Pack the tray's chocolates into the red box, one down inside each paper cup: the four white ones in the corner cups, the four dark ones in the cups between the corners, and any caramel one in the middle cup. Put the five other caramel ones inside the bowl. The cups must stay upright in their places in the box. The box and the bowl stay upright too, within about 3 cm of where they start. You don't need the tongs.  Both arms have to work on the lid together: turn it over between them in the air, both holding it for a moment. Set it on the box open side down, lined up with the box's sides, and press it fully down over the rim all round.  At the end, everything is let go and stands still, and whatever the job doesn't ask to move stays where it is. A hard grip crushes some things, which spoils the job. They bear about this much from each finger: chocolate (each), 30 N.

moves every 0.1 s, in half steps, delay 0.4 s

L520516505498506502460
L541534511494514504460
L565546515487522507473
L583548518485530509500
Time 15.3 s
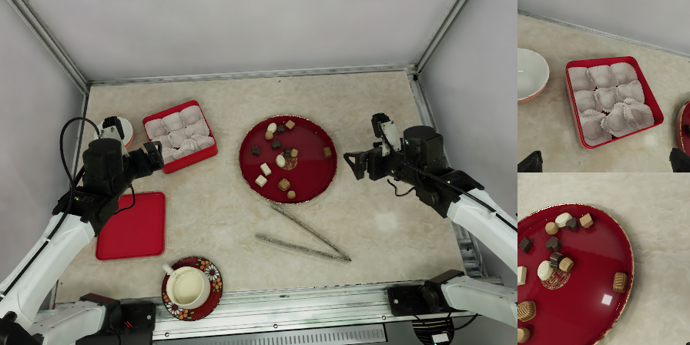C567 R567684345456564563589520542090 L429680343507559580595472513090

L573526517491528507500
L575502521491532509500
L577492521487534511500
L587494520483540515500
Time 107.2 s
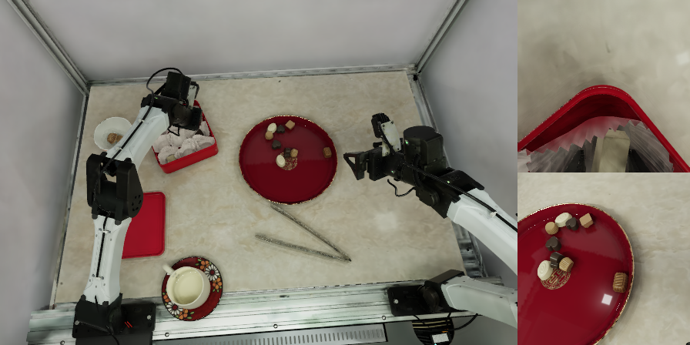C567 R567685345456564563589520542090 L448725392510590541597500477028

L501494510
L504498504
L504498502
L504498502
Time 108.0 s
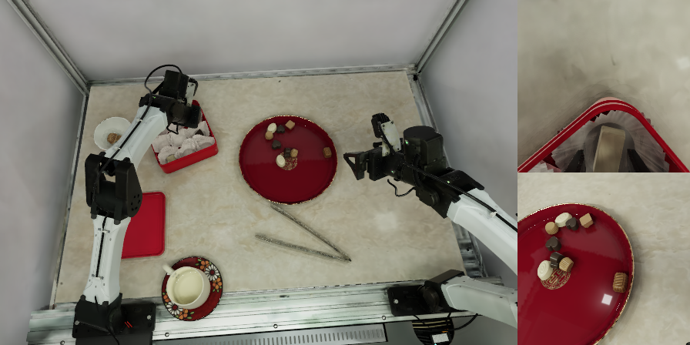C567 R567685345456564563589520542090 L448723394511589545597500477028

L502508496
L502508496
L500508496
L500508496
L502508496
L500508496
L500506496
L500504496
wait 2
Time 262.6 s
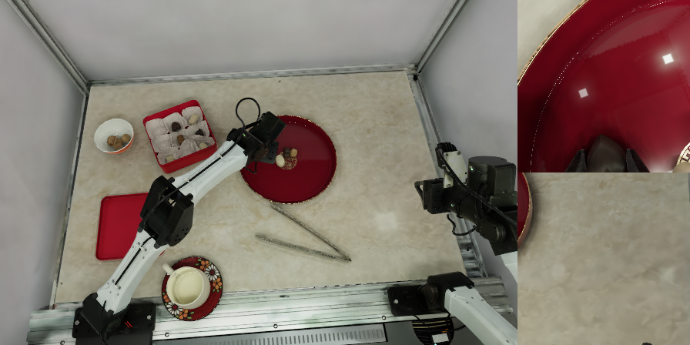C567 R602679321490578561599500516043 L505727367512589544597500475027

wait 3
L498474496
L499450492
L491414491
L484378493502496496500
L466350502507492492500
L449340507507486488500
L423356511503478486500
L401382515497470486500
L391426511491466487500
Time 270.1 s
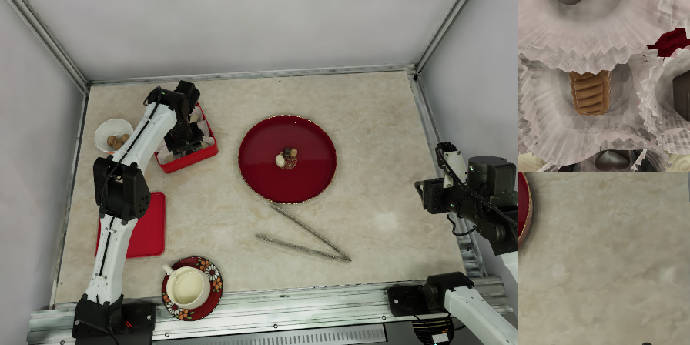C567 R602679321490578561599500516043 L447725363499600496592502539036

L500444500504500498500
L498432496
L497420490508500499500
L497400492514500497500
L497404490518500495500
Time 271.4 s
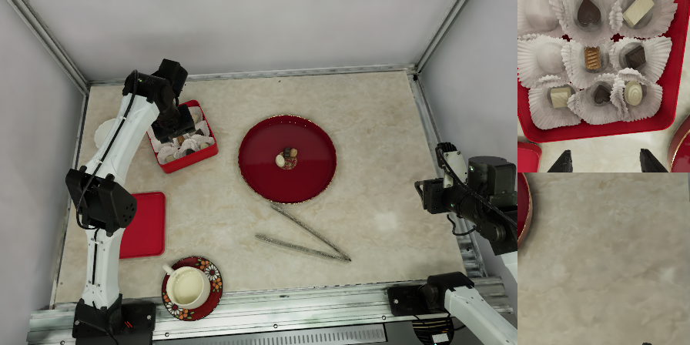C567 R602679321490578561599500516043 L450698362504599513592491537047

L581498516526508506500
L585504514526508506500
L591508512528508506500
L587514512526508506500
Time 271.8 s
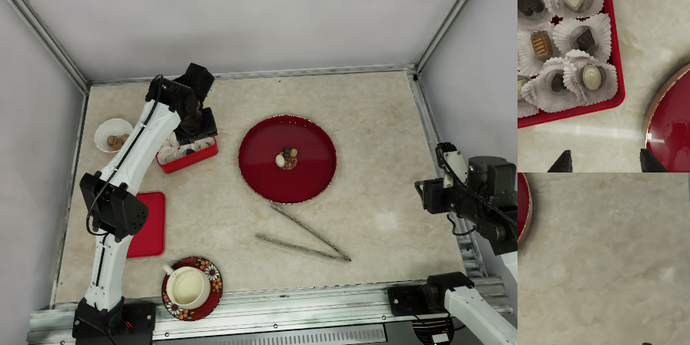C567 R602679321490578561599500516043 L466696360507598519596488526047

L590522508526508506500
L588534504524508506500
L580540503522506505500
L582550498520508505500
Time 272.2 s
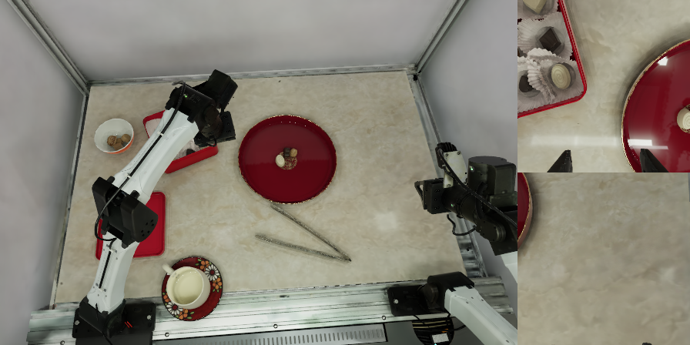C567 R602679321490578561599500516043 L479695359507596528597487518047

L586550496522508505500
L582552498522506505500
L585558494520508505500
L583566494518506505500
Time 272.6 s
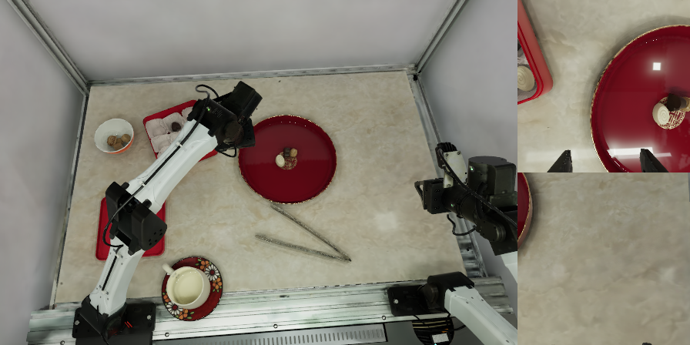C567 R602679321490578561599500516043 L491696357509593535598486511047

L575570493516506505500
L552564498512502507500
L542560499510502507500
L536554502508502505500
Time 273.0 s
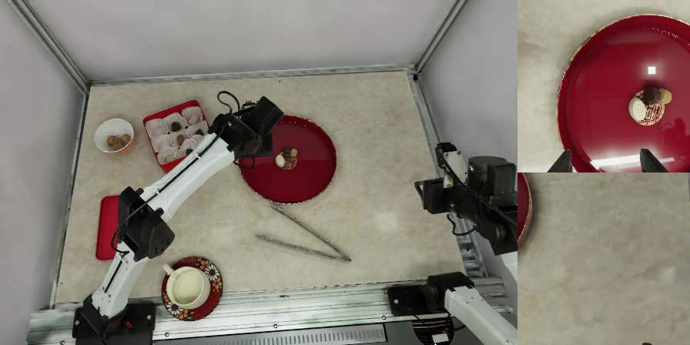C567 R602679321490578561599500516043 L503698354512590542599485503047

L536552502508502505500
L536550498508502505500
L536546498508502505500
L534540498508502503500
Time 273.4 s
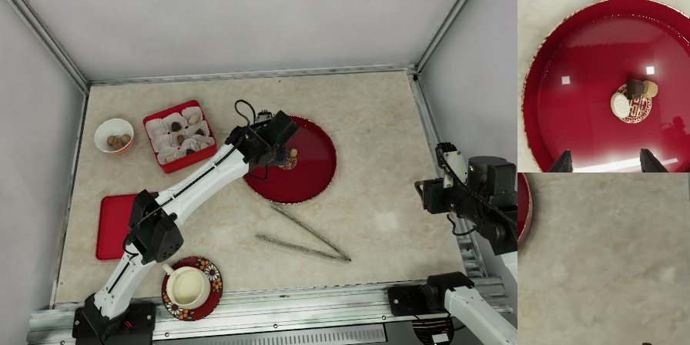C567 R602679321490578561599500516043 L509703352513589543599486500047

L532534502508502503500
L530532504510500501500
L530532504510500501500
L528530504508500501500
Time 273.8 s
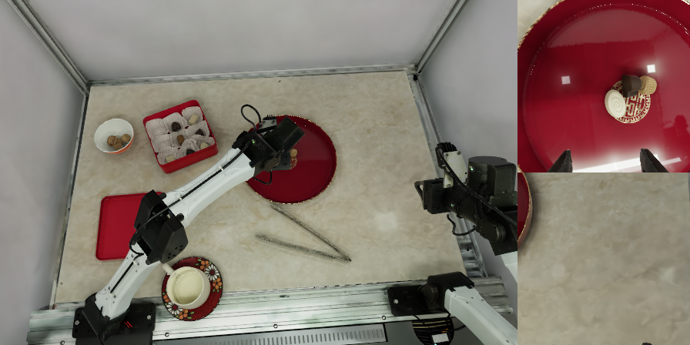C567 R602679321490578561599500516043 L513708350513590543599487497047

L522532504508500503500
L516532505506498504500
L514530507506498502500
L514526507508498503500
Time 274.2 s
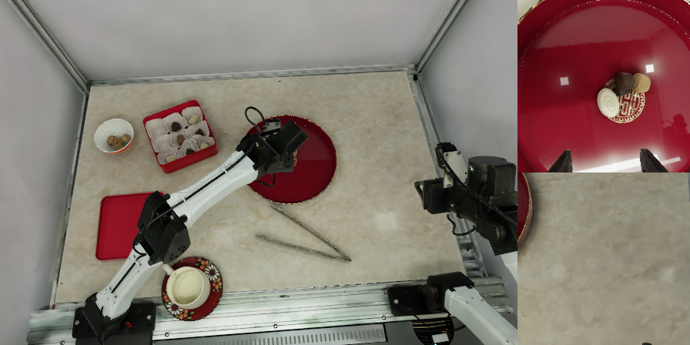C567 R602679321490578561599500516043 L515708350514589544599486496047

L514524507508498503500
L512524505506498502500
L508524501
L502514500
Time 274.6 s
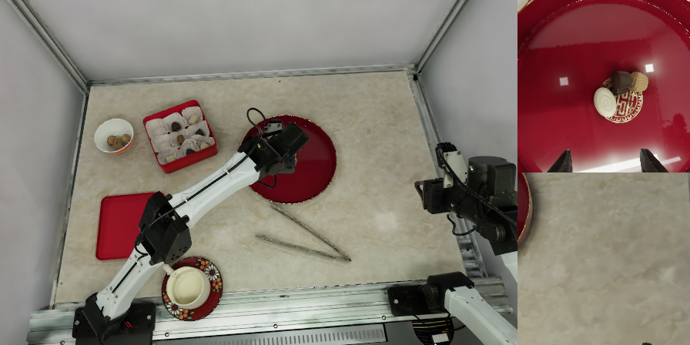C567 R602679321490578561599500516043 L516709350514589544599486496047

hold
L496496502
L496498500
L496498500
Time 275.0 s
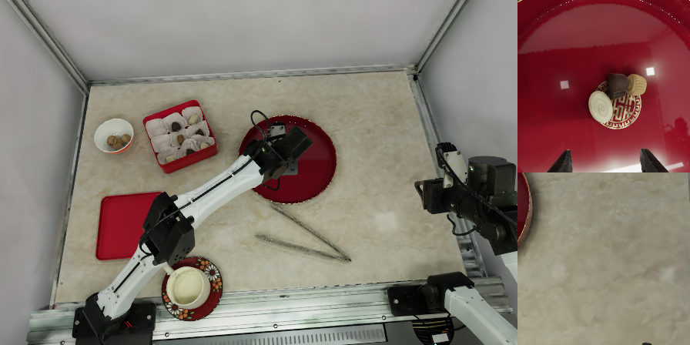C567 R602679321490578561599500516043 L518713350513588546599487496047

L496498498
L496498500
L496498498
L498496500
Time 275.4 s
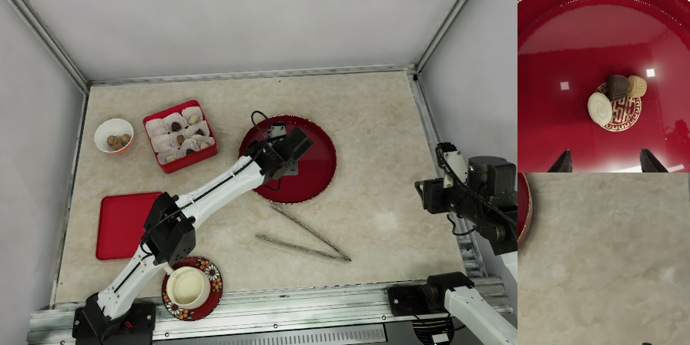C567 R602679321490578561599500516043 L518713350513588547599487496047

L498494498
L500492500
L500492500
L500492500
L502492498
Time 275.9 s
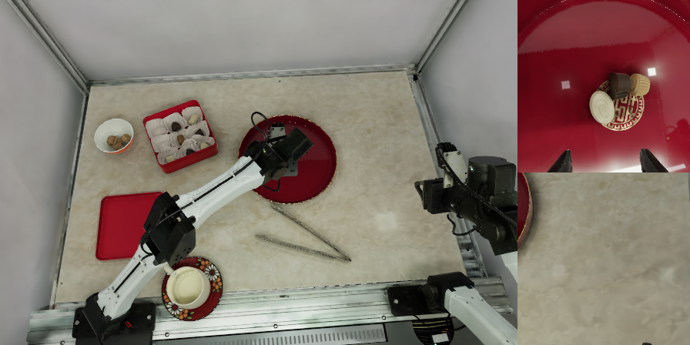C567 R602679321490578561599500516043 L517713350512588546599488496047

L502492498
L500492500
L500492500
L500492500
L504508506507506509500
L505522514513508517500
L504538526517510521500
L508550533519510521500
L510560529515508519500
L510562525509506515500
L510552523507504511500
L512540523508504505500
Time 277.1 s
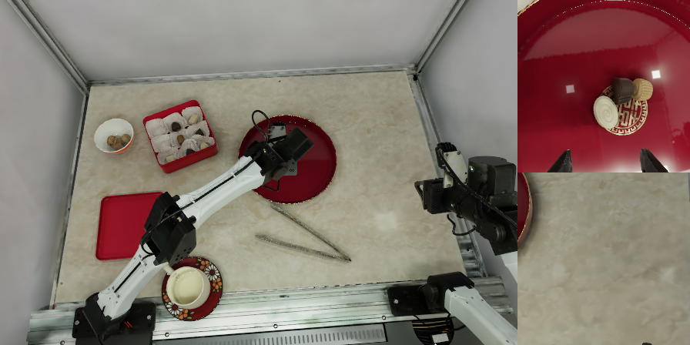C567 R602679321490578561599500516043 L517714352509586550600493494047

L510536523506504504500
L509538521506502504500
L507544521504502504500
L503548518504502506500
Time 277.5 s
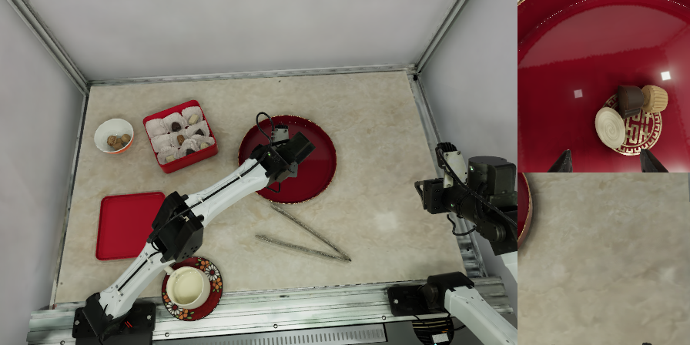C567 R602679321490578561599500516043 L517720354506585552600498492047

L503544518504502504500
L505536516
L503532514
L501532512502500504495
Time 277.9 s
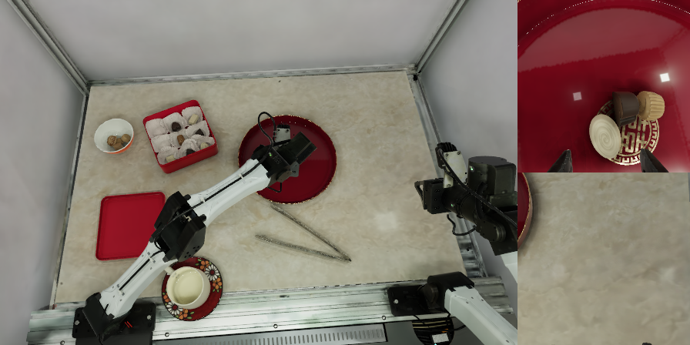C567 R602679321490578561599500516043 L518722355507585552600498491047

L499532512502500506495
L499534510502500506494
L497534510502500506494
L496530506499500508494
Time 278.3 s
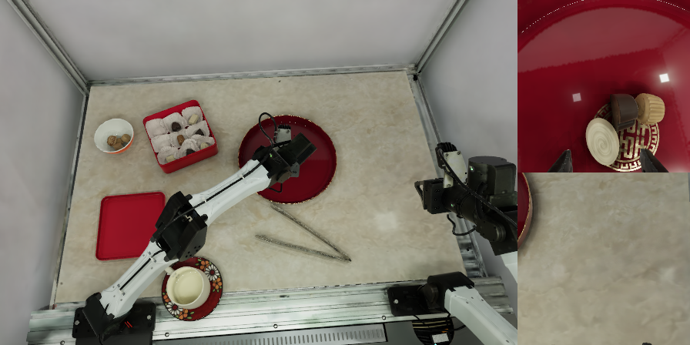C567 R602679321490578561599500516043 L519722356508584553599497490046

L498518506500500504494
L500504506502500502494
L496496502500500500494
L496496500500500500494
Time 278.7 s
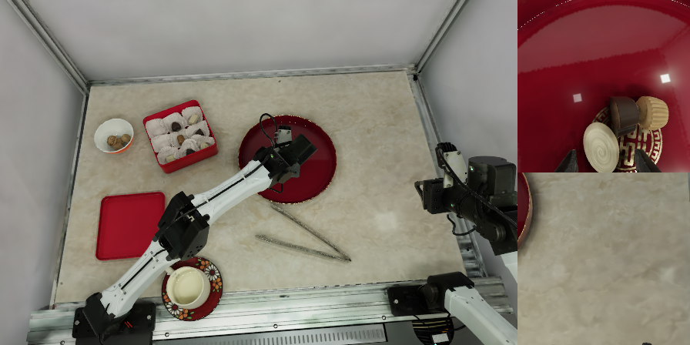C567 R602679321490578561599500516043 L519726356506585553600499490037

L496496500500500500494
L496496500500500500494
L496496500500500500494
L496496500498500500495
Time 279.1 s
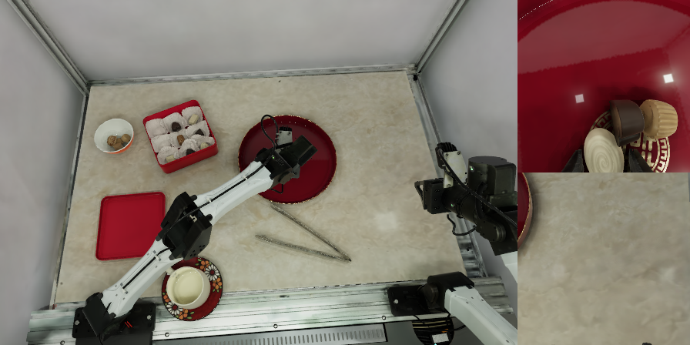C567 R602679321490578561599500516043 L519727357506584554599500490029

L496498498498500500495
L496498498498500500507
L496498498
L496496498
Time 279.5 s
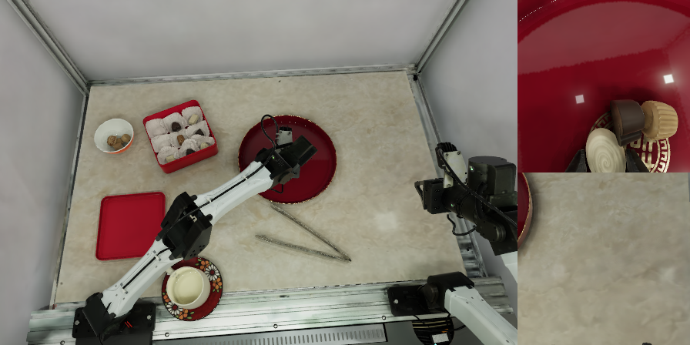C567 R602679321490578561599500516043 L519727357506584554599500490027

L496498498
L498498496
L498498496
L498498496
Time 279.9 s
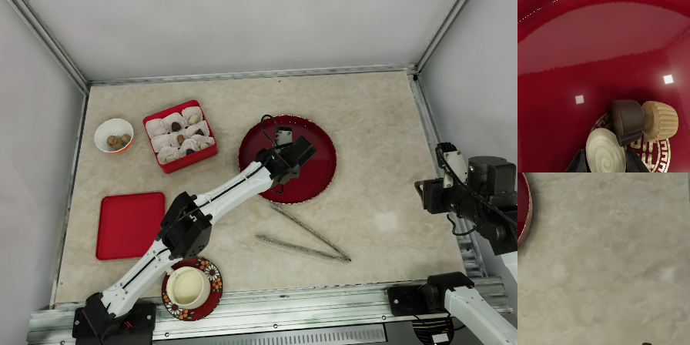C567 R602679321490578561599500516043 L519727357506584554600500490027

L500498496
L500498496
L502498496
L504498498
L504498498
L504498498
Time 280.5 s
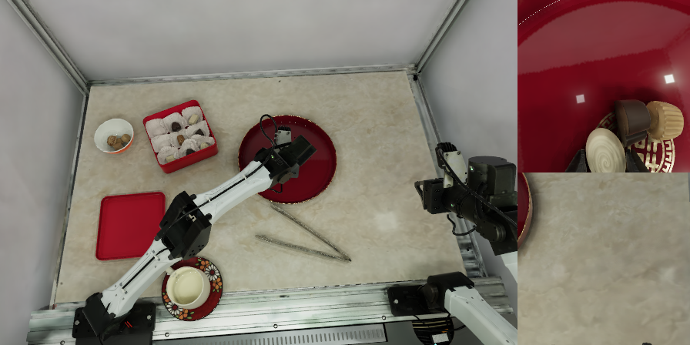C567 R602679321490578561599500516043 L518727357505584554600500490027

L504498498
L504498498
L504498498
L504498500
L504498500
L504498500
L504498500
L504498500
L504498500
L504498500
L504498500
L504498500
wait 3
L502474500504500496500
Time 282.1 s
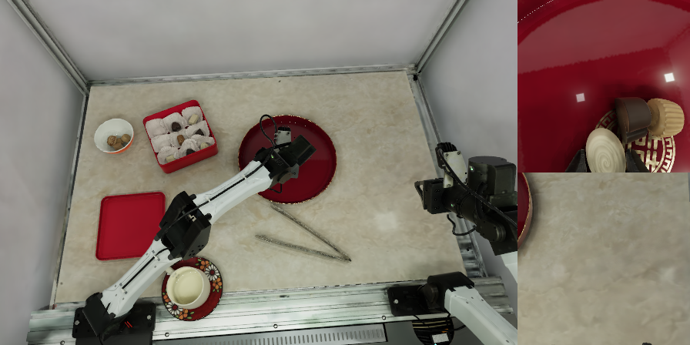C567 R602679321490578561599500516043 L518727357505585553599500490027

L500450496508500495500
L490414499511498493500
L484380505515496489500
L462364531515494489500
L439374544512494495500
L414412552506502506500
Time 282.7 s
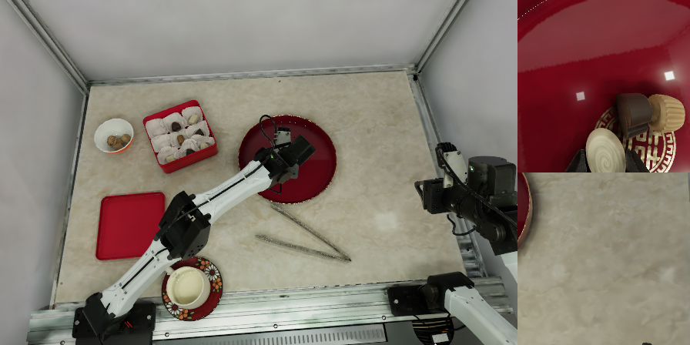C567 R602679321490578561599500516043 L517725355505585552599501490027

L402444557501510516500
L411460548501516518500
L419464541501526520500
L426462533500536522500
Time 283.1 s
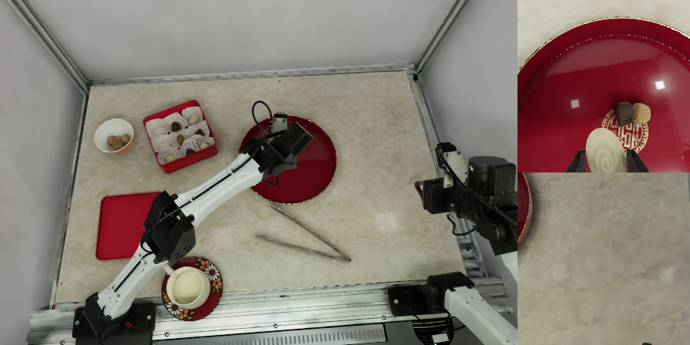C567 R602679321490578561599500516043 L513706359509582557600495491027

L438466528501536520500
L430472531500538522500
L424478533500540524500
L434486524498536522500
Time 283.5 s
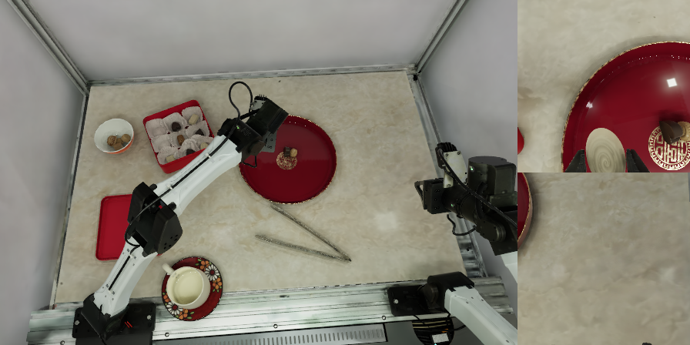C567 R602679321490578561599500516043 L499701367506583555599503484027

L428484525498538522500
L426482525498540522500
L439484518499536518500
L429486519497538520500
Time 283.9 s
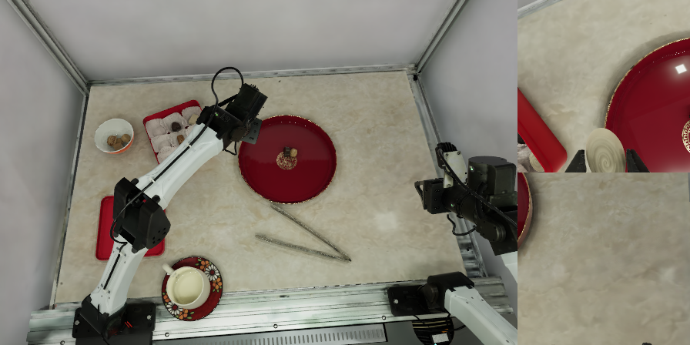C567 R602679321490578561599500516043 L488698373507584553594512469027

L425488519496540522500
L437490514497536520500
L431486517499538520500
L426480521501540518500
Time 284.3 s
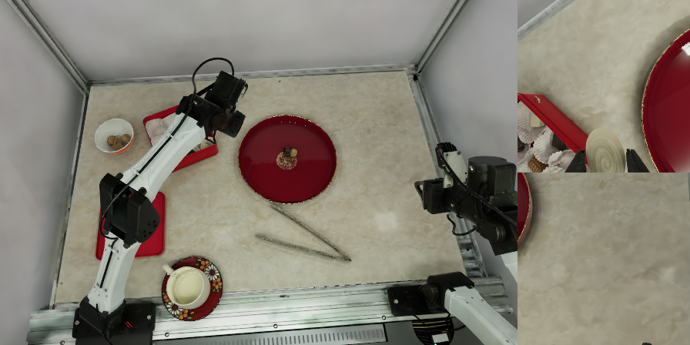C567 R602679321490578561599500516043 L478696377508586550587519455027

L438476520501536516500
L430476521503536516500
L424478521503538516500
L429490515501538518500
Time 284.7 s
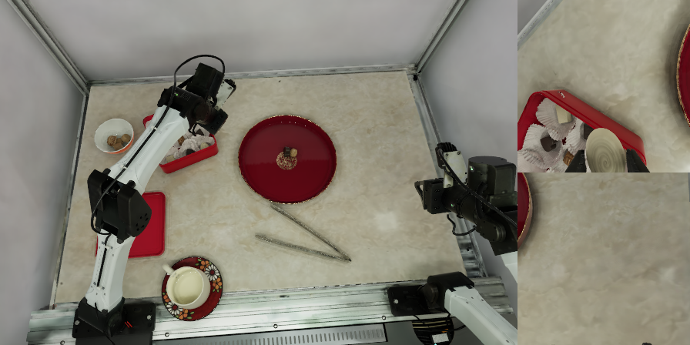C567 R602679321490578561599500516043 L466698378507589544577524440027

L419494512499538518500
L415494512501536518500
L421492511501536516500
L417494510501534516500
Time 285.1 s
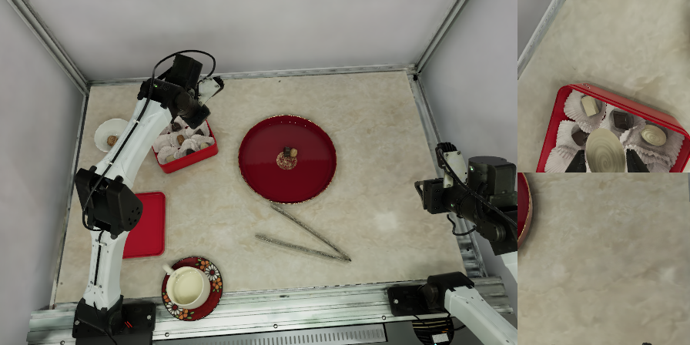C567 R602679321490578561599500516043 L455696381506590543565529430027

L415498506499532516500
L428498503499528512500
L432504501497520510500
L436510500495514508500
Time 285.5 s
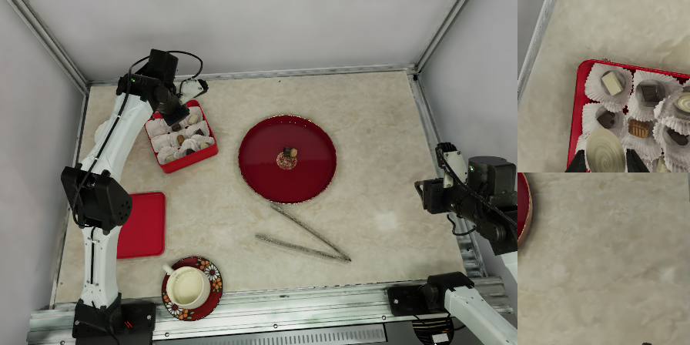C567 R602679321490578561599500516043 L441697383505592540552532421027

L442524498490506505500
L442536496486500503500
L460554499482498501500
L476584498476500500500
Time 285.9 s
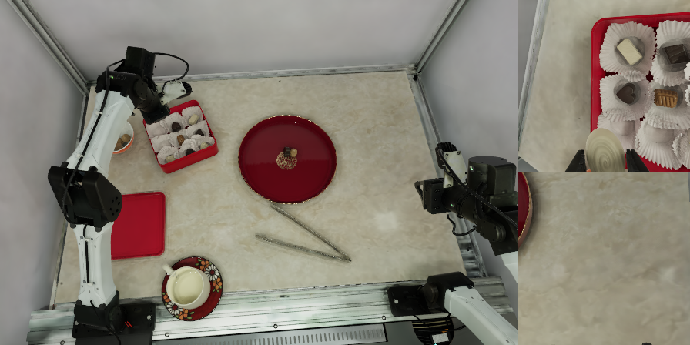C567 R602679321490578561599500516043 L429697384503593538543533416027

L492608495472502500500
L501612490472504500500
L501590490478502500500
L500570494484502499500
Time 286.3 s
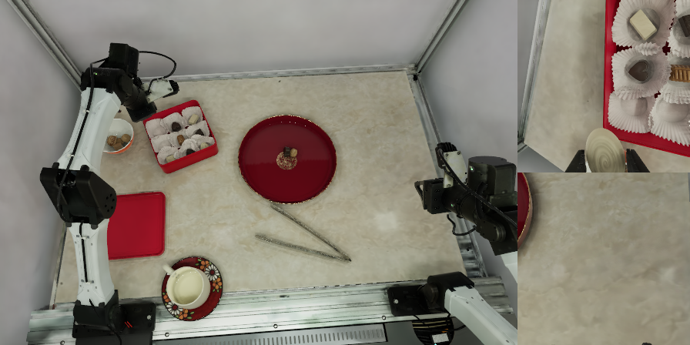C567 R602679321490578561599500516043 L422697385500593536544532416027

L502556500490502499500
L502554500490502499500
L502558498490502499500
L502560498490502499500
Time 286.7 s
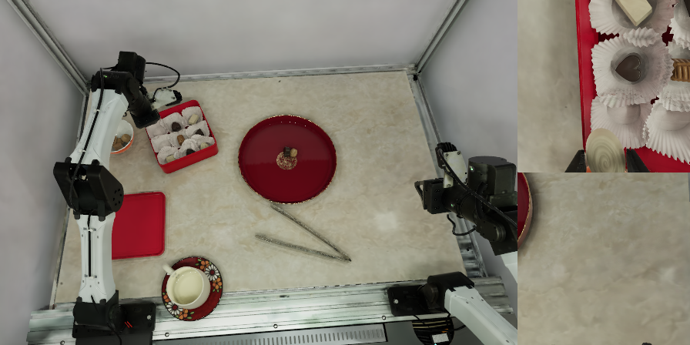C567 R602679321490578561599500516043 L422709383500597525544523413027

L502554498490502499500
L502556496490502499500
L505560492492502499500
L505558490492502499500
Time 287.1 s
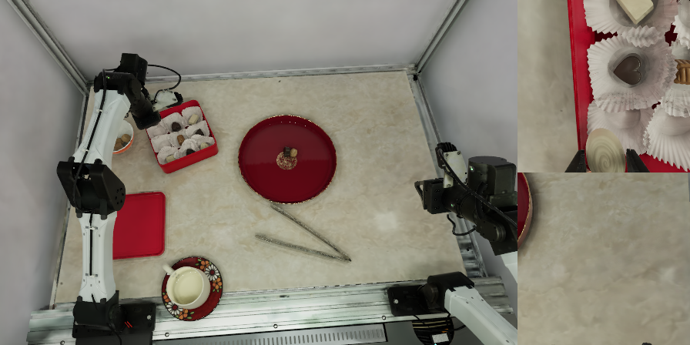C567 R602679321490578561599500516043 L422711384500597524544522413027

L505550490492502497500
L504520502
L505506510504502498514
L505506508504502498508
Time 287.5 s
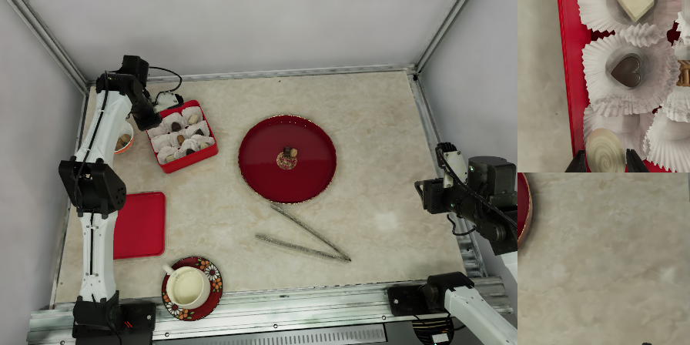C567 R602679321490578561599500516043 L421717382499598520544518412027

L505506508504502498505
L506506506
L504508502
L504506498
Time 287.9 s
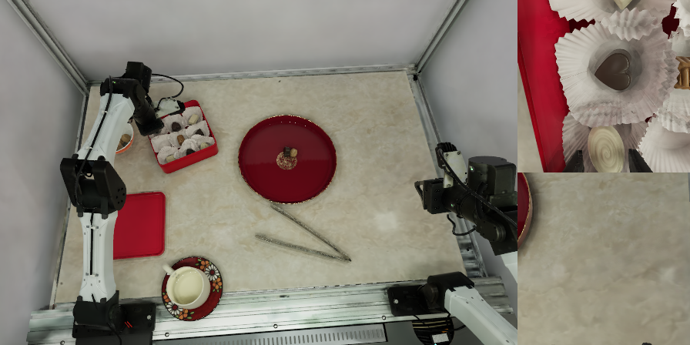C567 R602679321490578561599500516043 L421718382500598519544517412038

hold
L502496500
L500494500
L500494498
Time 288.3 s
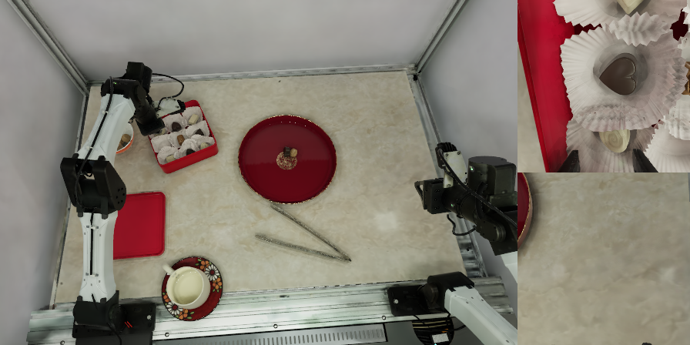C567 R602679321490578561599500516043 L422720383500598520544518412036

L500494498
L500494500
L498492502
L498494502
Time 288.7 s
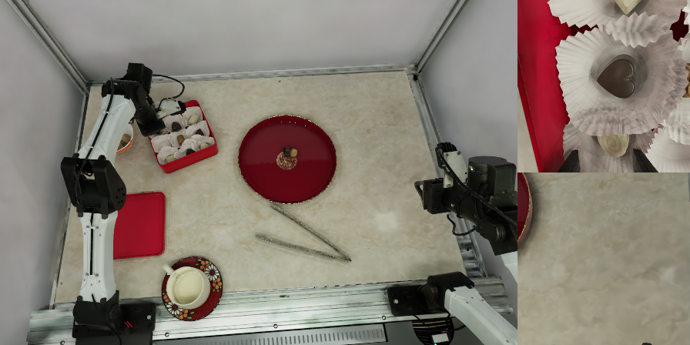C567 R602679321490578561599500516043 L422720383500598520543518412036

L500494502
L500494502
L500494502
L500496502
L500494502
L500494502
L500496500
hold
L500502496
L500504496
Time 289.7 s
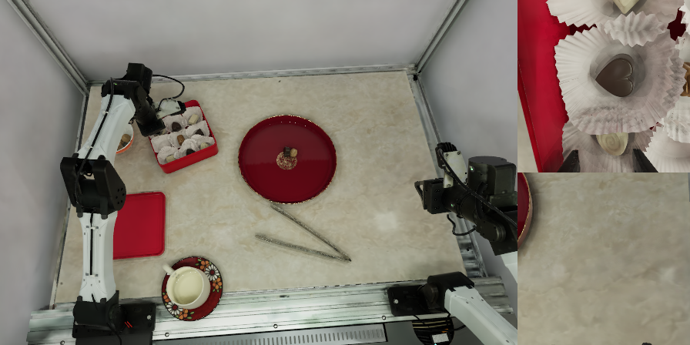C567 R602679321490578561599500516043 L422719383500598520543518412036

L500504496
L500504496
L500504496
L498504496
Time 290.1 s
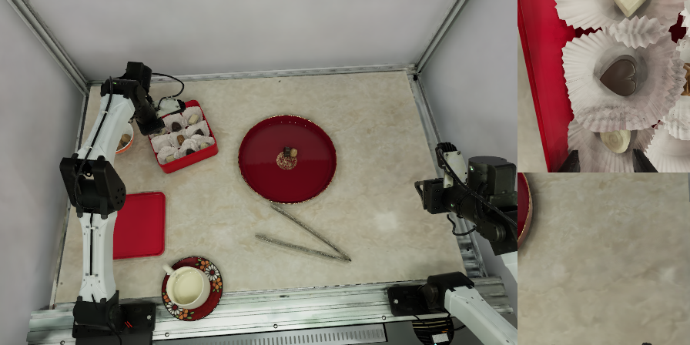C567 R602679321490578561599500516043 L422719383501598521543519412036

L500506496
L498506496
L500506498
L500504498
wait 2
L498488502
L496474504502500500500
L497444508508500499500
L497424510514500499500
L504396506520502497513
